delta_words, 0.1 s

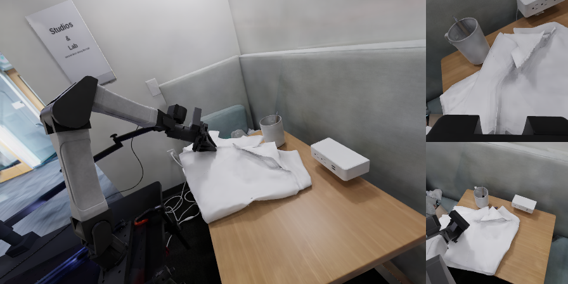R -137 357 596, 76 64 8, -13 27 -95, 14. Camera 477, -19 47 86, 93 37 0

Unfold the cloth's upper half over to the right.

R up 59 near 15 tipaway 14 ccw 2 tipleft 2 close 14
